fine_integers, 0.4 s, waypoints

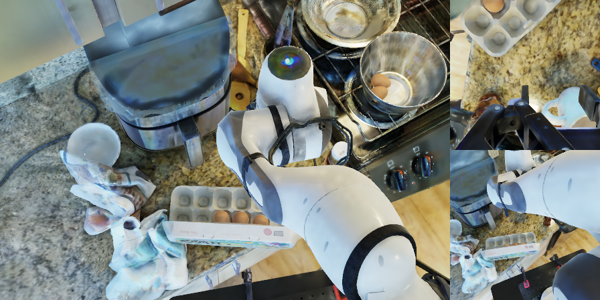R 453 4 164, -2 1 -100, 84 54 -2, 57. Camera 78 173 1284, 32 -6 -95, -18 -98 0
45294,381,16393,-14916,-27367,99,5679

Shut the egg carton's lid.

39879,2423,17015,-18377,-25390,106,6237
